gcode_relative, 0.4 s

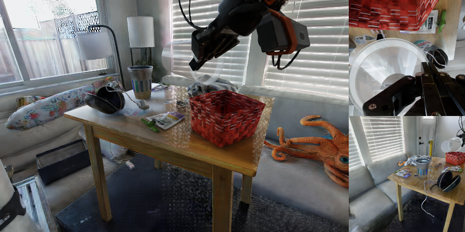R 425 -152 172, 0 72 -70, -100 2 2, 5. Camera 102 -429 226, 62 68 -39, 73 -68 -2

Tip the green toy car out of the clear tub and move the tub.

G91 G1 X0.0 Y28.4 Z8.6 A-15.5 B0.2 C0.4 S0.0
